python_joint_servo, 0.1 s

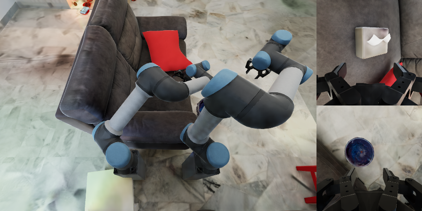R joints -225 -85 100 -112 -90 0, 479 -541 870, 9 -9 -99, -71 -71 0, 50. L joints -229 -33 61 -92 -57 138, 659 -106 593, 16 64 -75, 20 73 66, 85. Camera -155 47 1612, 48 0 -87, 0 -100 0
right.servo_j([-3.927, -1.486, 1.751, -1.961, -1.572, 0.001])
right.gripper.move(0.050)
left.servo_j([-4.005, -0.572, 1.068, -1.606, -0.998, 2.405])
left.gripper.move(0.085)

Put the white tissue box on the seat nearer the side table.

left.servo_j([-4.003, -0.596, 1.087, -1.623, -1.010, 2.415])
